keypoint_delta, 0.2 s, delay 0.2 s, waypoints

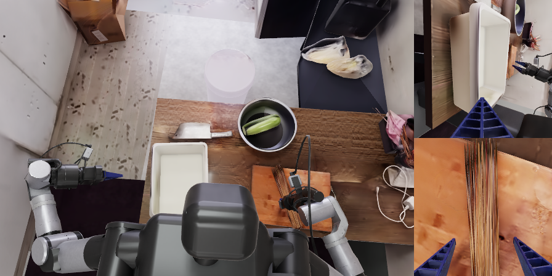R 356 1271 186, -9 93 35, 97 0 24, 77. L -334 1150 251, 85 50 18, 50 -86 6, 0. Camera 1335, 0 94 33, 100 0 0

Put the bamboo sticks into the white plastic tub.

R500513500498499502498499504 L501500501500499499500499499
